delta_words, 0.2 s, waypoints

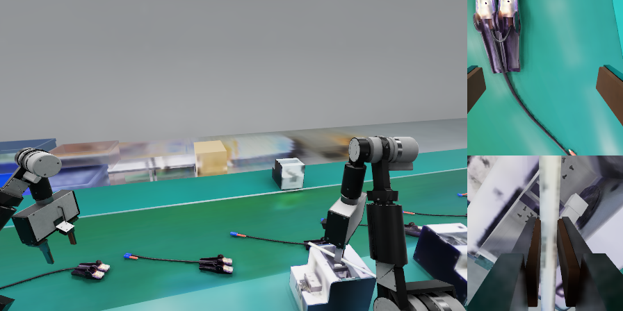R 269 448 462, 0 100 1, 69 -1 73, 9. L -524 480 533, 0 100 0, -17 0 -99, 70. Base. Camera 626, -1 34 94, 100 2 0

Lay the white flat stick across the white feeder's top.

R right 1 tipaway 0 close 6 L close 1 B500500500
